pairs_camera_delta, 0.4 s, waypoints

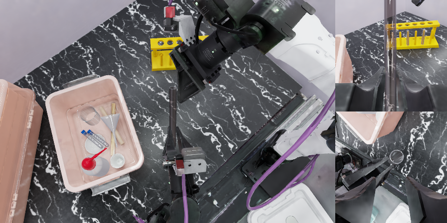R 39 -46 534, -64 41 65, 48 -45 76, 45. L 16 50 594, -10 -97 20, 99 -8 13, 18. Camera 776, 1 -30 -95

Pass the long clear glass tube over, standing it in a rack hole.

R: position x=+2 y=+1 z=+0 rotation rx=+0.0 ry=+0.2 rz=-0.2 grip=-1 | L: position x=+7 y=+2 z=-6 rotation rx=+2.5 ry=+1.1 rz=+2.4 grip=-15
